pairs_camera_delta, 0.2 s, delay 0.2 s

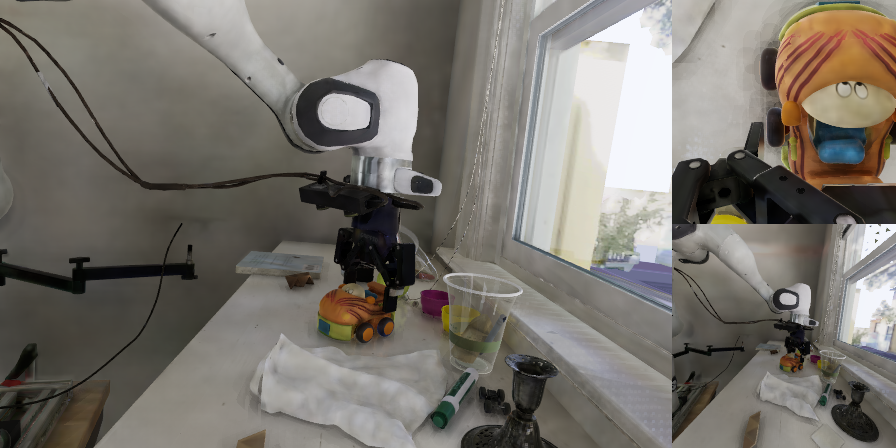R 48 120 632, -8 99 13, -61 -15 78, 88. Camera 240, 8 -99 -14

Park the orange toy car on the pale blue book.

position x=-6 y=-3 z=+2 rotation rx=+0.3 ry=-0.5 rz=-0.4 grip=-39
